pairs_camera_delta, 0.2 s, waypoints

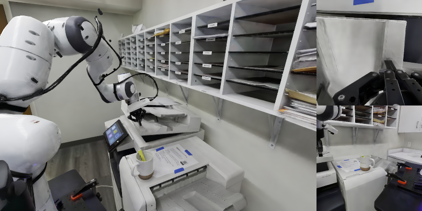R -121 122 1032, 23 89 39, -86 38 -35, 1. Camera 592, 0 -95 -32

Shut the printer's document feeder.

position x=-9 y=+38 z=+18 rotation rx=+0.8 ry=-0.2 rz=+3.2 grip=-1
